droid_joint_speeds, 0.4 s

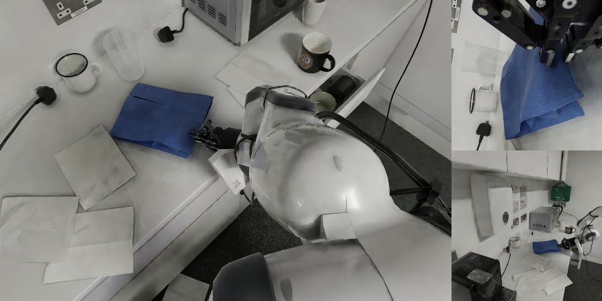R joints -16 8 -8 -140 105 129 -53, 571 -91 43, 76 48 -44, -37 -23 -90, 13. Camera 173 38 741, 40 -23 -89, -49 -87 0

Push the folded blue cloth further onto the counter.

[0.00, 0.00, 0.00, 0.00, 0.00, 0.01, 0.01, 0.58]
